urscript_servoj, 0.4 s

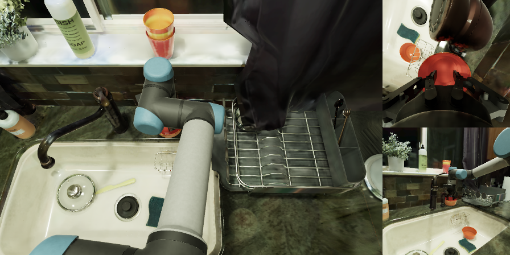R joints -189 -45 66 -110 -90 -124, 778 16 38, 0 0 -100, 91 42 0, 45. Camera 358 -74 823, 45 1 -89, 1 -100 -1
servoj([-3.2941, -0.7869, 1.1436, -1.9266, -1.5737, -2.1579])
rq_move(120)

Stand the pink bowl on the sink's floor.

rq_move(0)
